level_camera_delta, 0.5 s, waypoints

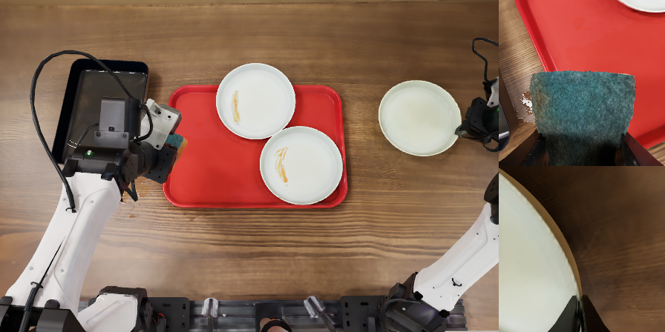R 462 861 361, -27 95 15, 88 31 -37, 3. L -173 770 279, 18 89 41, 92 -1 -40, 42. Camera 907, -1 95 31, 100 1 0

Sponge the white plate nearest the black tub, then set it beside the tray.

R495523491497499506497 L501501500500499500458
